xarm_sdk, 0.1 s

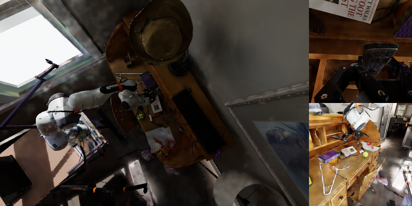R 762 -228 201, 70 -9 -71, 13 99 0, 52. Camera 595 -426 1302, 10 12 -99, 74 -67 0
arm.set_servo_cartesian([761.6, -228.3, 201.1, -179.8, 45.1, 172.8])
arm.set_gripper_position(521)

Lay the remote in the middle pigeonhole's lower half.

arm.set_servo_cartesian([837.3, -245.0, 187.0, -179.9, 44.9, 173.0])
arm.set_gripper_position(114)
